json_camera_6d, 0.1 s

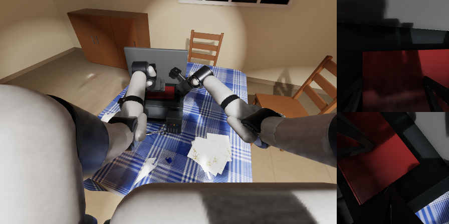R 44 -109 770, -51 26 82, 60 -58 55, 0. L -74 -126 776, 18 16 97, 98 0 -18, 88. Base. Camera 633, 0 -70 -71
{"right": {"position": [0.044, -0.109, 0.770], "rotation": [-0.613, -0.777, -0.140, 0.603, -0.575, 0.553], "gripper": 0.000}, "left": {"position": [-0.074, -0.126, 0.776], "rotation": [0.024, -0.988, 0.155, 0.984, -0.004, -0.180], "gripper": 0.088}, "base": [0.000, 0.000, 0.000]}

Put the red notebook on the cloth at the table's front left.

{"right": {"position": [0.036, -0.117, 0.762], "rotation": [-0.611, -0.780, -0.137, 0.604, -0.571, 0.556], "gripper": 0.000}, "left": {"position": [-0.065, -0.131, 0.768], "rotation": [0.025, -0.987, 0.159, 0.982, -0.006, -0.191], "gripper": 0.088}, "base": [0.000, 0.000, 0.000]}
